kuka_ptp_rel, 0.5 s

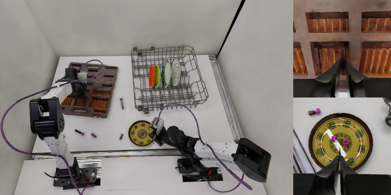R joints 54 55 5 26 1 0, 166 -81 64, 55 73 -41, 80 -60 0, 2. L joints -1 114 80 -32 4 8, 436 294 53, 42 -8 -91, -17 -99 0, 11. Camera -166 -9 984, 52 -7 -85, -10 -99 2

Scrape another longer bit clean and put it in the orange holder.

R: GRIP(0.0)
L: PTP_REL {A1 0.09, A2 -0.03, A3 -0.14, A4 -0.04, A5 0.08, A6 0.07}
L: GRIP(0.0)
